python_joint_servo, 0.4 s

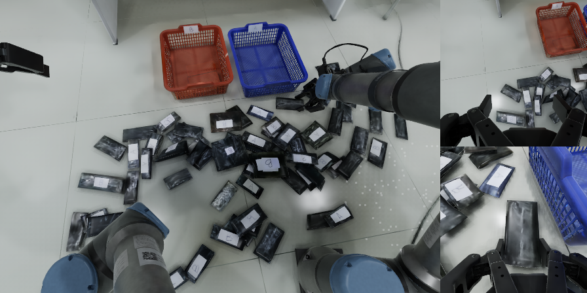R joints -95 -128 -101 -45 130 -95, 611 -325 15, 2 64 -77, 100 -3 0, 55. L joints -45 -53 -110 -85 71 40, 369 368 442, 48 3 -87, 2 -100 -2, 88. Camera 75 1 753, 42 0 -91, 0 -100 1
right.servo_j([-1.666, -2.228, -1.755, -0.783, 2.268, -1.662])
right.gripper.move(0.055)
left.servo_j([-0.780, -0.919, -1.921, -1.479, 1.241, 0.695])
left.gripper.move(0.088)

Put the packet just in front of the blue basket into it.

right.servo_j([-1.674, -2.211, -1.754, -0.807, 2.268, -1.674])
right.gripper.move(0.015)
